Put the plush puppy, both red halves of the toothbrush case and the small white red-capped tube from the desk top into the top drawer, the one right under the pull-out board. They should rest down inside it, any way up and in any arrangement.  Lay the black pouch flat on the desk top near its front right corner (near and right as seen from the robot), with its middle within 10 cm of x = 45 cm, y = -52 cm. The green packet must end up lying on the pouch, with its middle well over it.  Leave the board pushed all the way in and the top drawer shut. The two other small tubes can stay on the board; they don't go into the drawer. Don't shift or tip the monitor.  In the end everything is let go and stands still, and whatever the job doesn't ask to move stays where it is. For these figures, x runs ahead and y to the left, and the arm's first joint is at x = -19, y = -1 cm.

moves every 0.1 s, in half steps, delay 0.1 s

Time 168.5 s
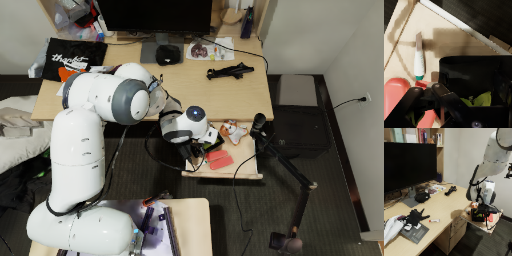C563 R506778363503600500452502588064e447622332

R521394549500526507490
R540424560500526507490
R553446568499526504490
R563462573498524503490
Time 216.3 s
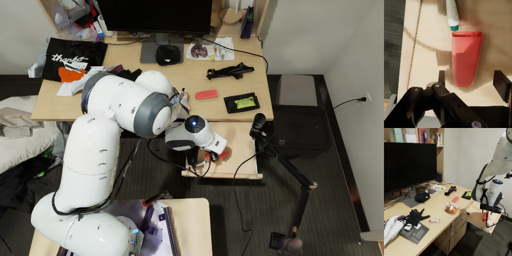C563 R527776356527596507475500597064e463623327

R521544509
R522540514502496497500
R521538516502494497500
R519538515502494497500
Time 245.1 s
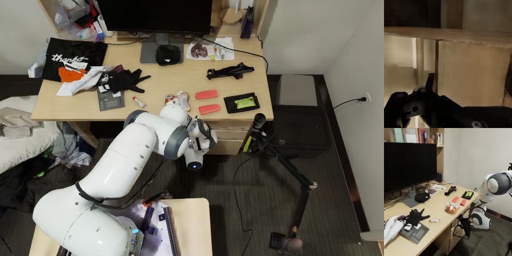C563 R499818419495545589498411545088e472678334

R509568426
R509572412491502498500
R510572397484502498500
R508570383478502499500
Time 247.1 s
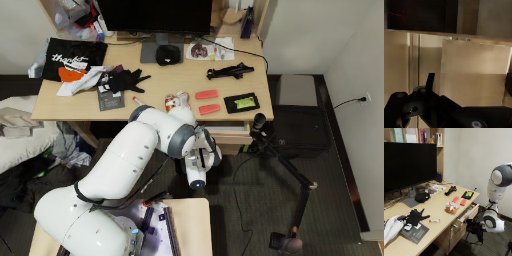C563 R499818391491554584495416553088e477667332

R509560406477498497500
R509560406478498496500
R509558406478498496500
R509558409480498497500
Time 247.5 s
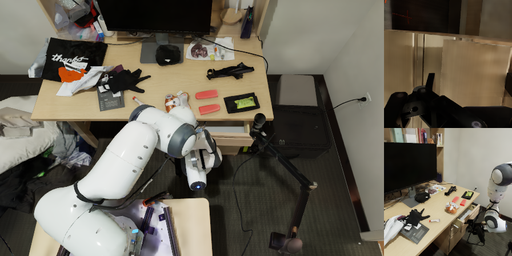C563 R499818388490555583494417555088e477666332

R510558414480498497500
R509558422481498498500
R509560426481498498500
R509560429482498497500
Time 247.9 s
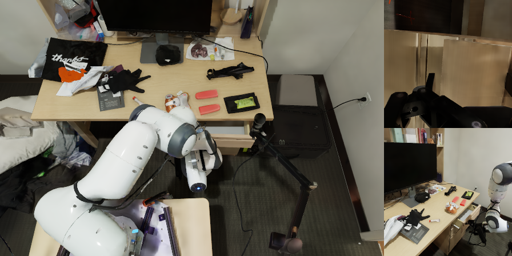C563 R499818386490556582494417556088e477665332

R511560430482500497500
R509560432482500497500
R509560432482500497500
R509560432482500497500
R509518442482500497500
R508478453482502497500
R509436452474502498500
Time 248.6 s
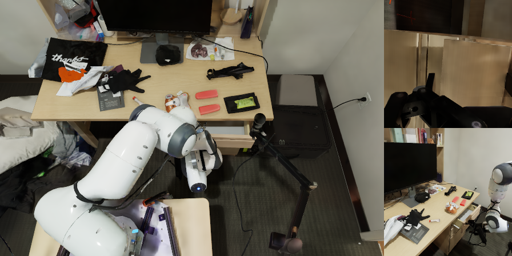C563 R499818385490557582494418556088e477664332

R507396458471502498500
R504392475474502501500
R497404488479500501500
R492436504485500503500
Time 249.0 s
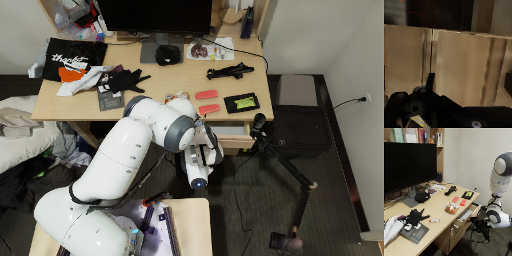C563 R501806382492565575493424565088e475652332

R489466514489500502500
R492490537490500503500
R494502554493500502500
R500516550493500502500
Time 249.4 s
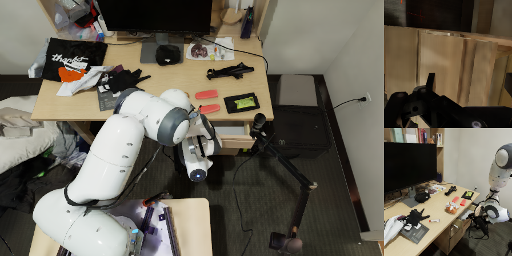C563 R499802386492567574493426567088e472646333

R505526539494500501500
R508542519494502501500
R509556504494502501500
R510564497494502501500
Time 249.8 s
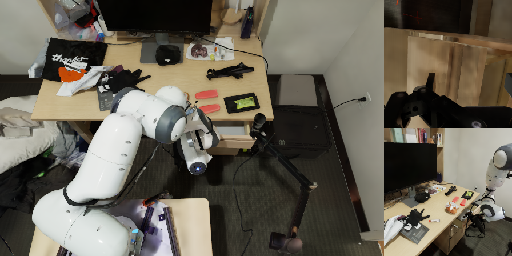C563 R498802392491567574493426567088e470647334

R510566497494504501500
R512552494
R513540490
R515526484
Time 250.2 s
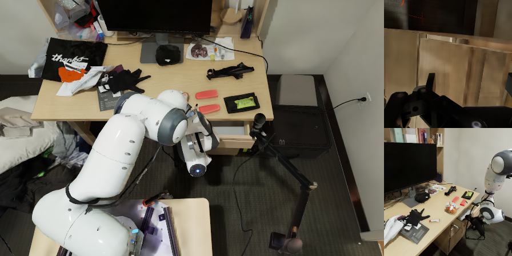C563 R498809391491568573493427568088e471652335

R516520479
R515518471493504500500
R516518462489504502500
R515516454484504501500
R515516444480506503500
R518514433472506504500
R521512426468506503500
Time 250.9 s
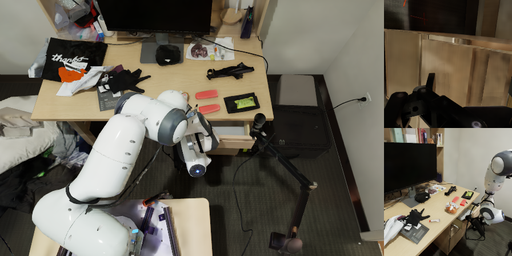C563 R498809389490570571495428569088e470652335

R526510419462506504500
R529508416459506504500
R532506411455508503500
R536504409453508502500
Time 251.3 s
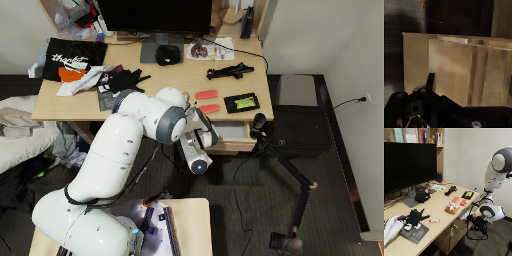C563 R499809383488579561497439579088e469649335

R537502405450508502500
R538498403450510502500
R541496400450510502500
R542492399450510502500
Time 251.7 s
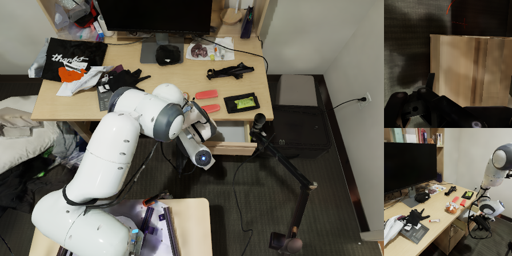C563 R501808375487588546500454589088e468646335

R544490396452510501500
R547488392452510501500
R548486388453510499500
R548482384452512496500
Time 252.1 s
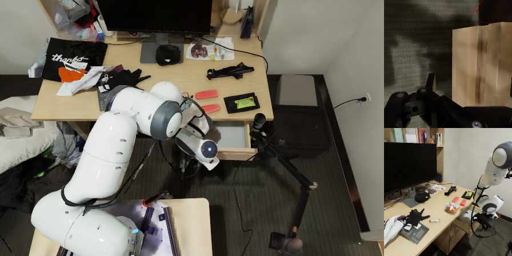C563 R505807363484596525503476597088e466644335

R549482379456512494500
R546482384460512493500
R540482397468512493500
R536484409476510495500
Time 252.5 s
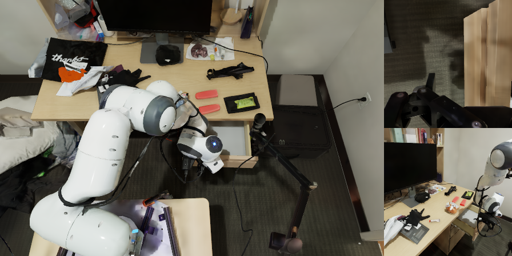C563 R509806350485599508507493600088e463643336

R534486423484508495500
R532488431488506496500
R530490440490504497500
R528490446490504497500
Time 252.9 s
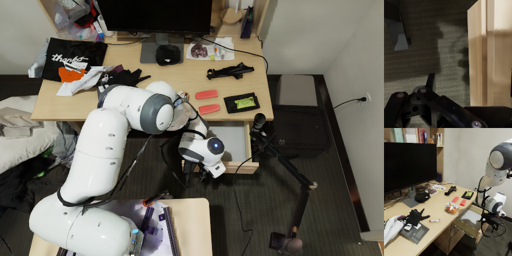C563 R511805343486599503510498600088e462643337

R526490452491502498500
R524490455491502498500
R524492458492504497500
R524492458492504497500
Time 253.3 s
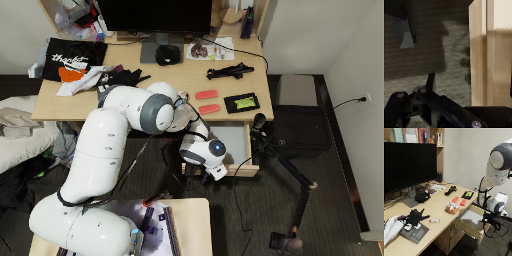C563 R513805339487599501510500600088e462643337

R522492461494504498500
R521492466494502498500
R520492470494502498500
R519492475
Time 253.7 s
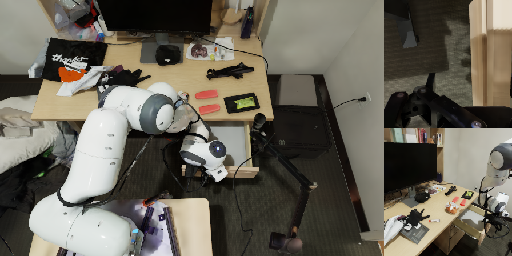C563 R513805337487599500510501599088e462642337

R518494476
R518494476
R517494478
R512496484
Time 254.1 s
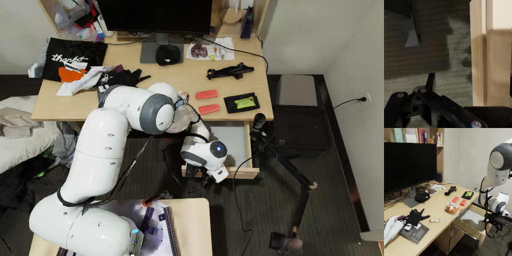C563 R514804336487599499510503599088e463642336

R507498490
R503500500
hold
R499500504
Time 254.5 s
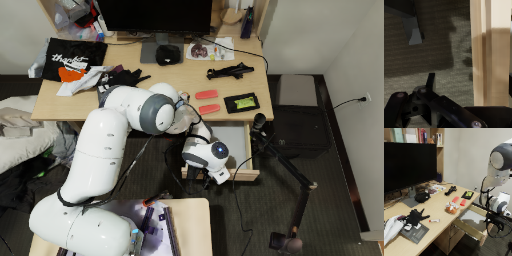C563 R515804334488599498511504599088e463642336

R499500504
R496460512
R493418520
R463394545502502497500
R427384570504502495500
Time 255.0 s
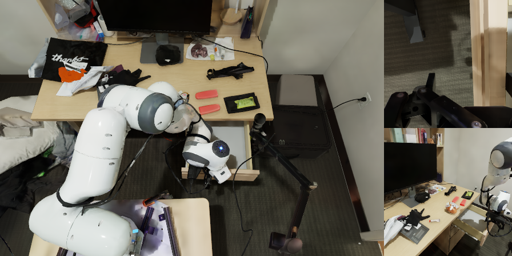C563 R518798334490599497512505599088e459638336

R397402582502502497500
R389422579500502497500
R398440568499500494500
R425458546
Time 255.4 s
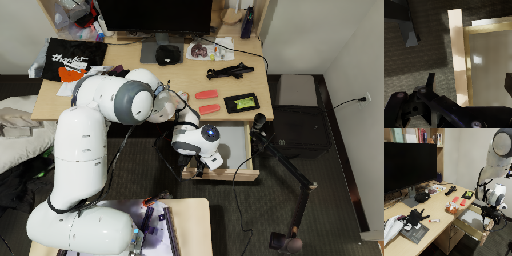C563 R505786347492600498514503599088e448627335

R434462543499502494500
R436462547498504493500
R431460558499504492500
R437466553500502493500e440472487
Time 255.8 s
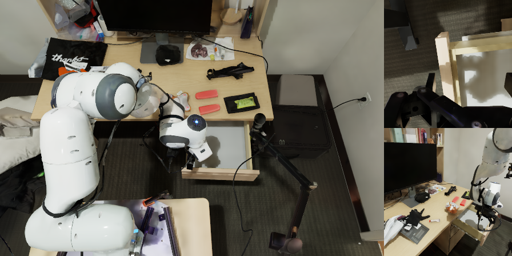C563 R498782352495600497515504599088e440623334

R430466555500502490500
R430468555499502492500
R426466561500502490500
R436470552500502493500
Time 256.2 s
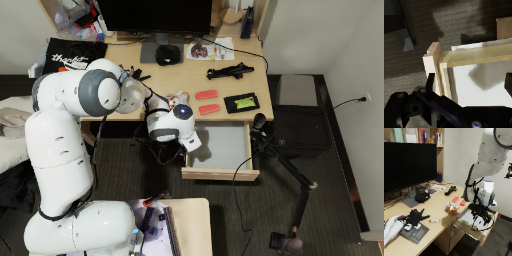C563 R490778360499600496518504598088e431621333

R433470552500502493500
R432468553499502492500
R427466560500504490500
R436472552500502493500
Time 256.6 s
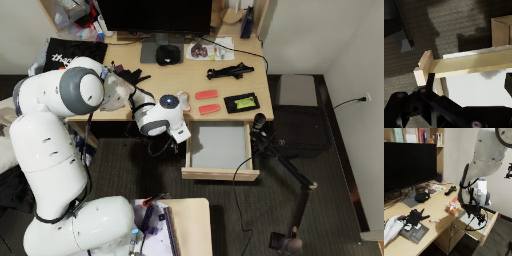C563 R481774369505600495520504598088e420619331

R429472554499502494500
R428472558499502494500
R423470565498504493500
R429476557
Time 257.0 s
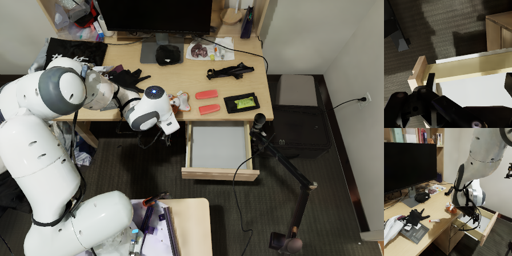C563 R472770376511599495522502597088e411618328

R427478560497502498500
R428482561495502496500
R425480569496504495500
R437488560496502495500
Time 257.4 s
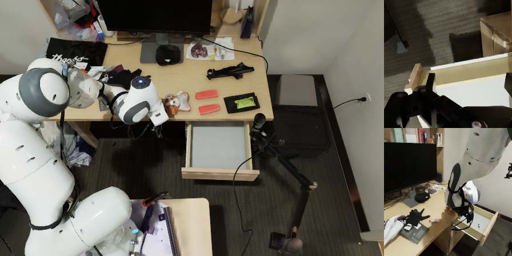C563 R463765384513599495525501597088e404618325

R434490563495502494500
R433494565493502492500
R429492574494502491500
R439494564493500492500
